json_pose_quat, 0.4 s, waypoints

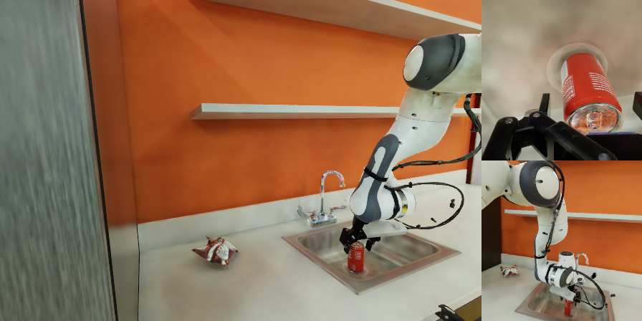R 557 -247 79, 24 -5 -97, 22 98 1, 88. Camera -44 462 547, 92 -38 -13, -38 -92 -3
{"arm": {"position": [0.557, -0.247, 0.079], "rotation": [0.124, 0.110, 0.986, -0.011], "gripper": 0.088}}

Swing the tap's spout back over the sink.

{"arm": {"position": [0.566, -0.274, 0.233], "rotation": [0.198, 0.049, 0.979, -0.007]}}
